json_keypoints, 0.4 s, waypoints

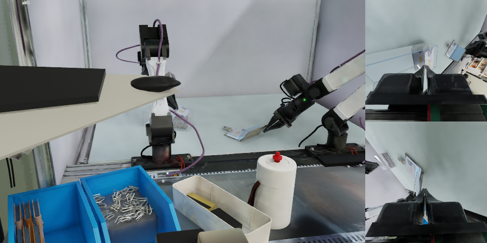R 156 -111 44, 45 53 -72, -47 -54 -69, 0. L 363 213 85, 4 -64 -76, -33 -73 60, 3. Camera -1033 393 534, 93 -14 -35, -15 -99 0
{"right": {"points": [101.8, -174.4, 130.2, 160.4, -105.4, 50.8, 150.9, -116.2, 36.9]}, "left": {"points": [358.3, 290.2, 176.7, 359.0, 204.5, 91.9, 366.6, 221.4, 78.0]}}

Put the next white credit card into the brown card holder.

{"right": {"points": [101.8, -174.5, 130.0, 160.4, -105.5, 50.7, 150.9, -116.3, 36.8]}, "left": {"points": [353.0, 273.9, 233.1, 360.2, 202.4, 136.5, 367.2, 218.6, 127.1]}}
